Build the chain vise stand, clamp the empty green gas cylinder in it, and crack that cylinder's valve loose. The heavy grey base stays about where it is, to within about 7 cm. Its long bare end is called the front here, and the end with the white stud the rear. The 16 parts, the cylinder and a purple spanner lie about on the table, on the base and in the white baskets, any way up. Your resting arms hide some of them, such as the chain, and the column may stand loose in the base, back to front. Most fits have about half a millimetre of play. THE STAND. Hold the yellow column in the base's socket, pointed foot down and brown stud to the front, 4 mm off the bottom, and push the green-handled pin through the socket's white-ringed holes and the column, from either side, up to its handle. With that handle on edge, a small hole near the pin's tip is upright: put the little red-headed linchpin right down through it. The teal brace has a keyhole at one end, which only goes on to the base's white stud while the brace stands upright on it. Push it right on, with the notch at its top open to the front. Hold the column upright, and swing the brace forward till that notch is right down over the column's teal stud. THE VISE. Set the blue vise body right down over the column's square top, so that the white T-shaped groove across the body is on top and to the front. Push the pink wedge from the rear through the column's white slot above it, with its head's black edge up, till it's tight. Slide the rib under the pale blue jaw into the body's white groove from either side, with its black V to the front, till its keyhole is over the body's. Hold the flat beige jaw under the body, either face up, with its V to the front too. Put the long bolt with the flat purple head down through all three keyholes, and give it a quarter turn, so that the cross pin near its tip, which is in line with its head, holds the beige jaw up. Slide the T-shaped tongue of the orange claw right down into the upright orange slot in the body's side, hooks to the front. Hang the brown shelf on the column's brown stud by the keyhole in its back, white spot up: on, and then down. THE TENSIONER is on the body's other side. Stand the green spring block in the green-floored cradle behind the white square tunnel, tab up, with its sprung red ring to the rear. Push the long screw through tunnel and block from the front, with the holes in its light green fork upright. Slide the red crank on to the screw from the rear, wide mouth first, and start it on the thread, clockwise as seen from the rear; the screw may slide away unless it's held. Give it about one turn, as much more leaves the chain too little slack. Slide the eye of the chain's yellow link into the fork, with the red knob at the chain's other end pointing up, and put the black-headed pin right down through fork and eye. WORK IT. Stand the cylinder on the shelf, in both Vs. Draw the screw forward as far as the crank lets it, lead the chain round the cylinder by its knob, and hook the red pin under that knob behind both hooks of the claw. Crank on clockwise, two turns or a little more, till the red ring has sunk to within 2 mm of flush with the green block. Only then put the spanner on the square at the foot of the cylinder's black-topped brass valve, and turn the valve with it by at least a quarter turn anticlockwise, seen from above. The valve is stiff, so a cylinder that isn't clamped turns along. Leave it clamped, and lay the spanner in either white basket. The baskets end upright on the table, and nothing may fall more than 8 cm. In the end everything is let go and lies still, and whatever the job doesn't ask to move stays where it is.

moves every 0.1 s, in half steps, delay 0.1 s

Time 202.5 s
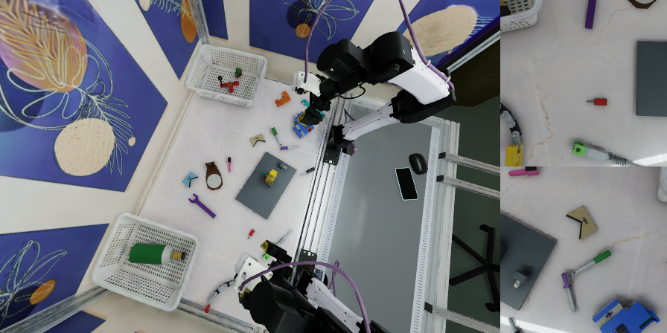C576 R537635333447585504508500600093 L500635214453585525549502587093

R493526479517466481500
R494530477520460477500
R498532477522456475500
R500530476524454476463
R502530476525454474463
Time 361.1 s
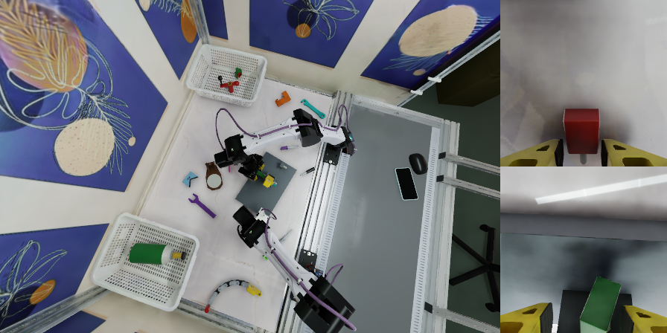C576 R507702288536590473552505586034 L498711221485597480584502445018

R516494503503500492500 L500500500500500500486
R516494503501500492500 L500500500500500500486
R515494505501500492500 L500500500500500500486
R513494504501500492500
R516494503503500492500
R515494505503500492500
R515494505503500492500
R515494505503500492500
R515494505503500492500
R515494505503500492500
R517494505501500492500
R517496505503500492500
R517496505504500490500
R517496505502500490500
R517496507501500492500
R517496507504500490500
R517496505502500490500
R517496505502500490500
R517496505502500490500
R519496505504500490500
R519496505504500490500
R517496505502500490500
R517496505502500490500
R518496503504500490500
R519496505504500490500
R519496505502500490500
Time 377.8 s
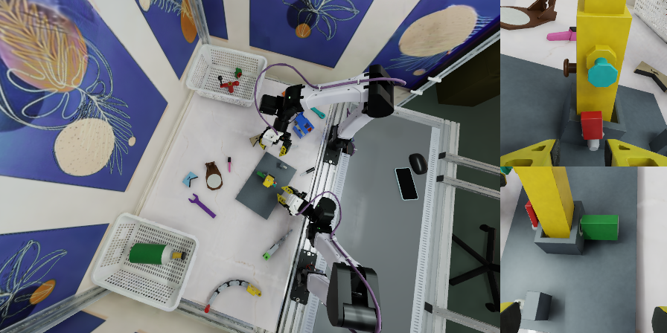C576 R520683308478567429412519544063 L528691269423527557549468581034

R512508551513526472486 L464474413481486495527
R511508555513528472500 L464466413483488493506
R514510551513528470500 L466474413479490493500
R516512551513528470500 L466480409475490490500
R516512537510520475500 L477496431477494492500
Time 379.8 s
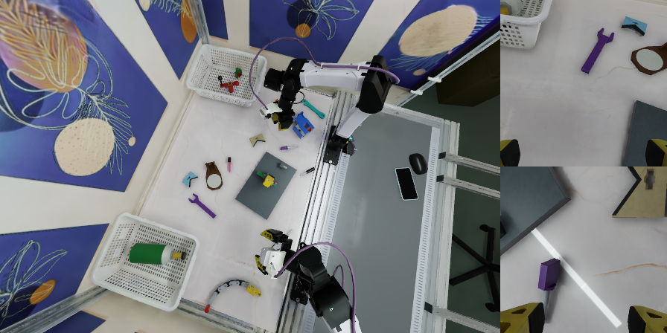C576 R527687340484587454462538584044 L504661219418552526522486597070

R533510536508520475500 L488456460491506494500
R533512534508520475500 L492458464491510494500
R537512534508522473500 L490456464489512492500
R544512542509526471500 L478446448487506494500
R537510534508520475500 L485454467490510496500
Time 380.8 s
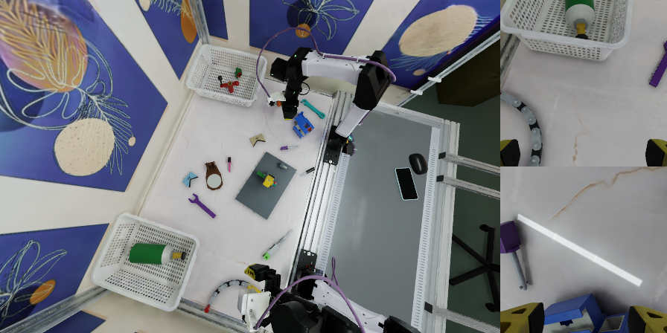C576 R537690355493593463495536593044 L494645195422562507508499600070

R578512553511536455500 L494464485496514499500
R584512554512538453500 L501476504500516502500
R589512551512538451500 L507484517501516504500
R592514547512538451500 L506484515503514507500
R594514544510538449500 L504480515503510507500
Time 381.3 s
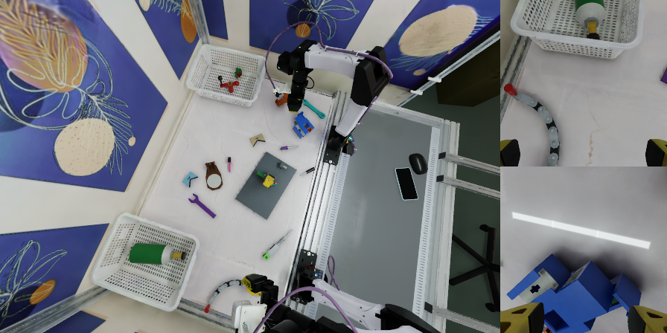C576 R548692366504595468524530592044 L492642190425566507510502599070

R598516542510538449500 L502480512503508507500
R599518538508536449500 L501482508501506506500
R596516532508532451500 L499486504501504506500
R580512519505524456500 L499492504
R573510512504520460500 L498494502
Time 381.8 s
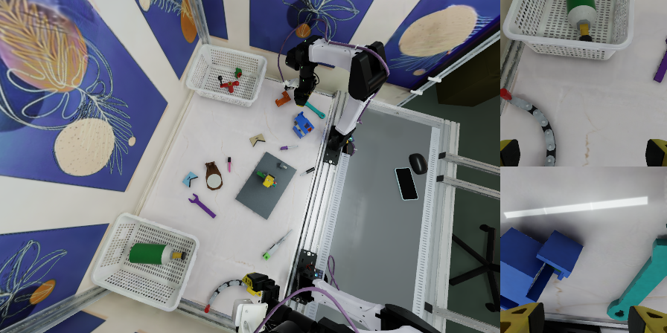C576 R562696375517594470551517584044 L492641192425565510514501599070

R566508505504516464500 L498494502
R564506502502516466500 L498494500
R561506500499512467500 L498496500
R556506495499510471500 L496496497
R550506492498508473500 L498496500
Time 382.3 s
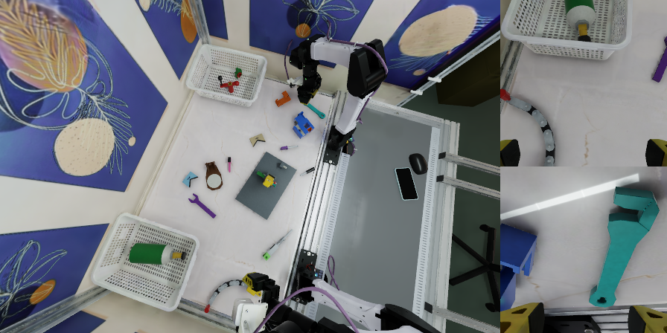C576 R568697379524593471561509579044 L492641192425565510515501599070

R548504490498506475500 L498496500
R549506488496506475500 L498496500
R551506488496506473500 L498496498
R549506486496506475500 L498496498
R543504485496504477500 L498496498
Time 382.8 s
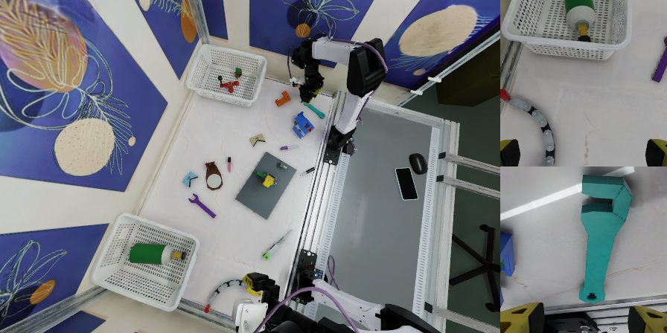C576 R572698381527592471565504576044 L492641192425565510515501599070

R537502484495502479500
R533502483495500481500
R531502483495500481500
R531502483495500481500
R531502483495500483500
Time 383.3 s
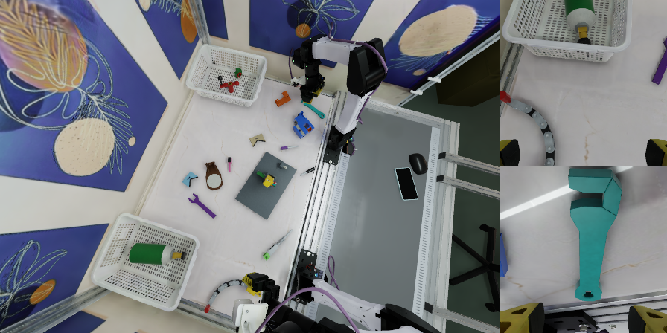C576 R573699381529591471567503575044 L492641192424564510515501599070

R527500482494500485500
R518498487496500489500
R511496494497500493500
R505498497
hold
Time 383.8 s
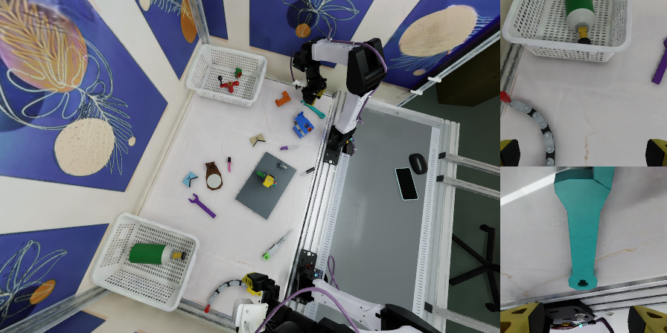C576 R577699379535588469567499574044 L492641192424564510515501599070

hold
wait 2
R505514493
R512528488
R515540484
R509544497507502505500
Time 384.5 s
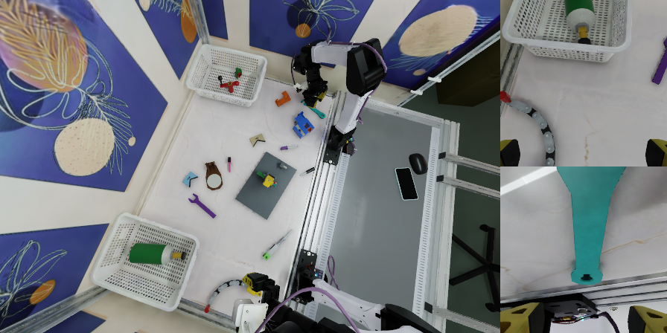C576 R579701375538585465567501574044 L492641192424564510515501599070

R502540511513502510500
R497534516515500510500
R495528519515500510500
R493526519513498510500
R493524519513498510500
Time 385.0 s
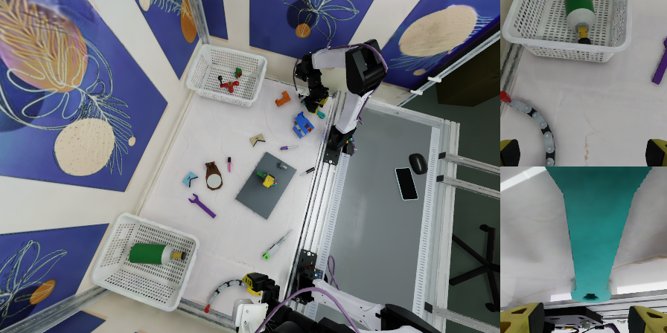C576 R582706372538585463568501573044 L492641192424564510515501599070

R493524515513498508500
R495524515511498508500
R493520515511498508500
R493516519511498508500
R491512519511498508500
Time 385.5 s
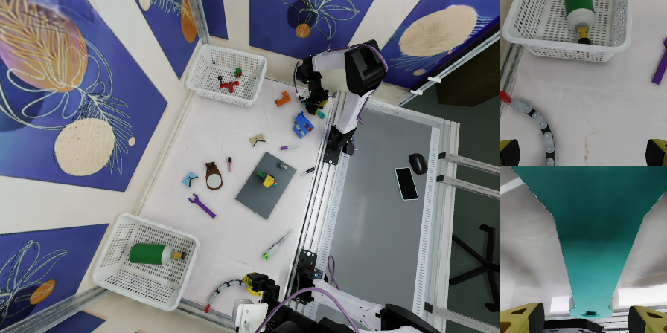C576 R583709371538585463569501573044 L492641192424564510515501599070

R491510519511496508500
R491508519511496508500
R491506519509496508500
R491506519509496508500
R491504517509498508500
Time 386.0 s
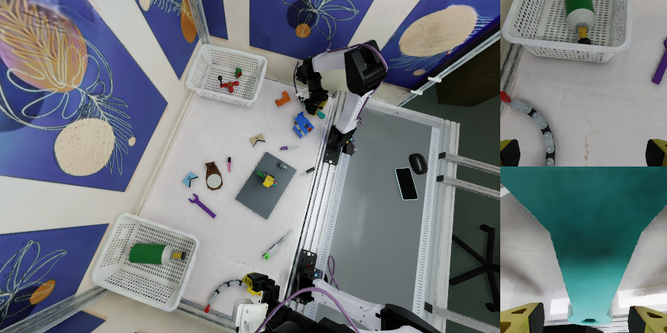C576 R583710372537586464569501573044 L492641192424564510515501599070

R494502513507498505500
R496500510505498505500
R497496506
R499496504
R500496502
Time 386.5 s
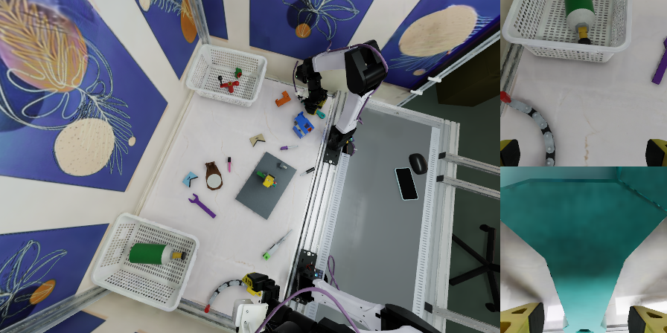C576 R582711374535588467568500574044 L492641192424564510515501599070

hold
hold
hold
R500500498498500498460
R500500498498500498460
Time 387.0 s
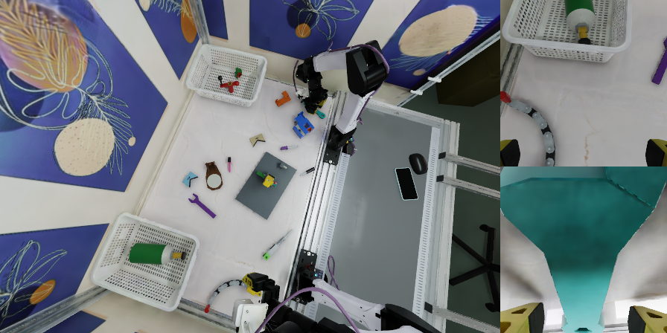C576 R582711374535588468568500574033 L492641192424564510515501599070

R500500498500502498478
R500500498500502500483
R500500498498500500483
R500500498498500500483
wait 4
R498476498500500498490
R498454498
R480420497512496490490
R462392496523492483490
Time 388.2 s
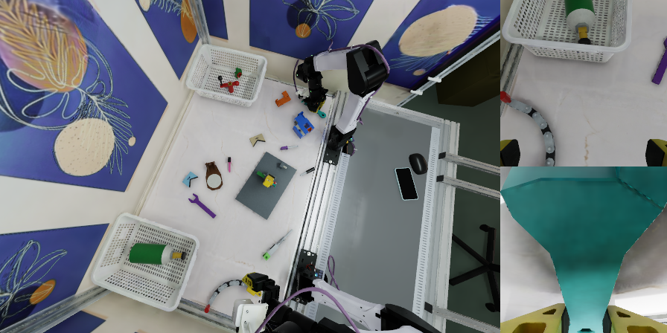C576 R582709374535588468568500574017 L492641192424564510515501599070

R447380489534488479490
R447380479538490478490
R451390476544494481490
R451398476547498485490
R447412479552498492490
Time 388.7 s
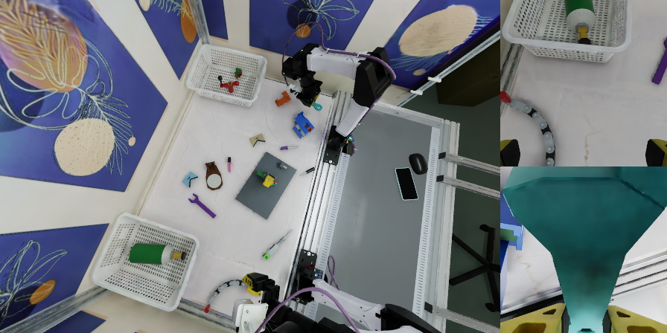C576 R569690372543590494557478579017 L492641192424564510515501599070

R442424482553500500490
R441436478554500507490
R439440476553502513490
R462452484541504511490
R461456479538504514490
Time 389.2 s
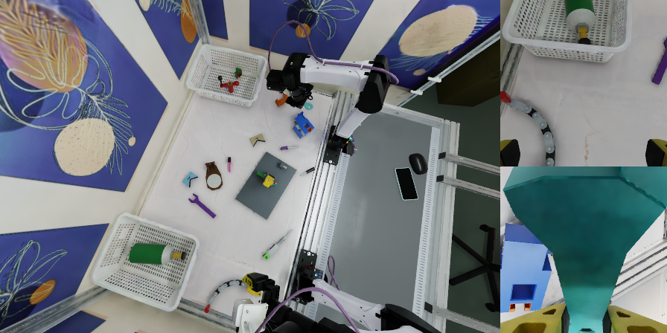C576 R554679366539589523553458574017 L492641192424564510515501599070

R458456471540502517490
R461460475536500516490
R455460464537498522490
R458460461538500527490
R464462470535500524490
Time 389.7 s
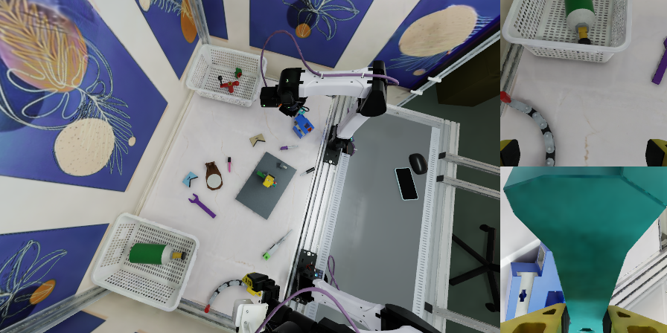C576 R545675359531586540554449567017 L492641192424564510515501599070

R462462457534496530490
R463462451535498534490
R470464461529498531490
R476466449529496535490
R480466446530496539490
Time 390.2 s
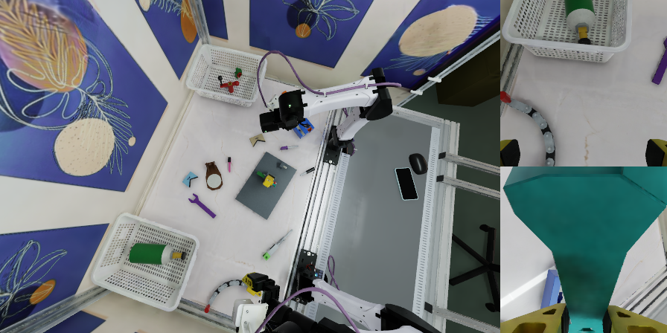C576 R538672347515582555557447563017 L492641192424564510515501599070

R487468457527496535490
R495476446527492535490
R501478445526492537490
R504480462523496532490
R506484452522490536490
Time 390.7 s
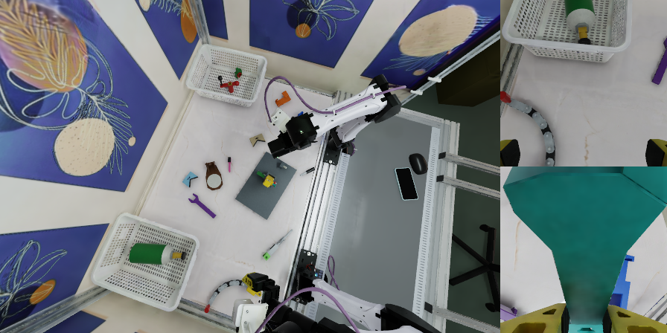C576 R536670333495575566561450562017 L492641192424564510515501599070

R510486449522488542490
R508486463519492533490
R506494452514488539490
R504500450513486545490
R504502462512488536490
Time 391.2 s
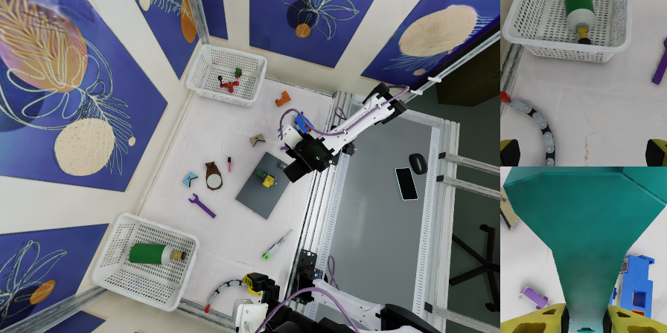C576 R539671322476567570563455564017 L492641192424564510515501599070

R499510447503486543490
R491518442496486548490
R492520452497488544490
R492528438491484545490
R491536434486484548490
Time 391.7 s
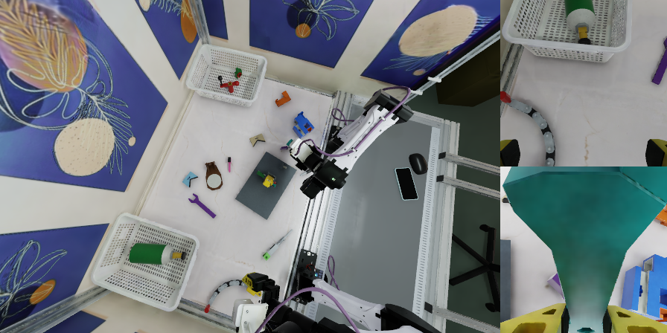C576 R542675312457559568562464570017 L492641192424564510515501599070

R490534440487486540490
R493540434485484542490
R493544434483484542490
R495540442486486538490
R495540446482488534490
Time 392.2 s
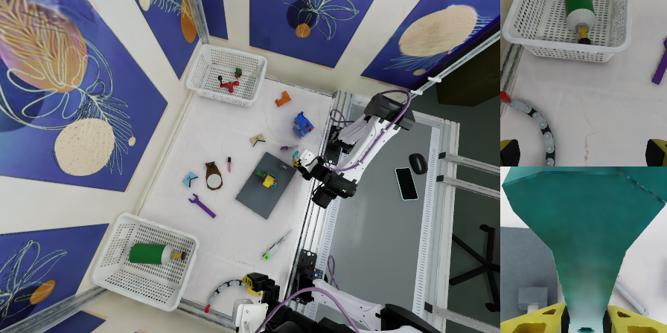C576 R544682302439553559559481578017 L492641192424564510515501599070

R491536454483490532490
R495534459485488530490
R494530463488490526490
R488524474491492521490
R483520483493494517490
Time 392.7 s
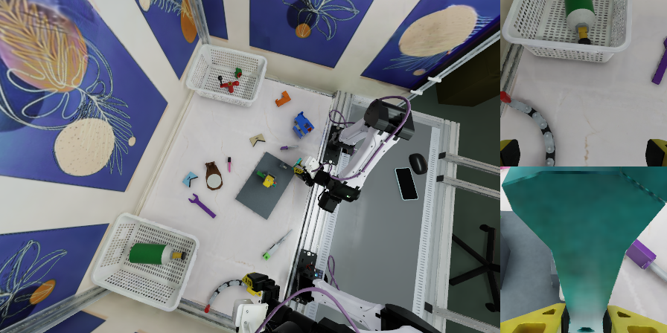C576 R546689296430550551556494583017 L492641192424564510515501599070

R480518489496496513490
R479518493498496512490
R479518493500496510490
R478518496503496509490
R481514495503496509490
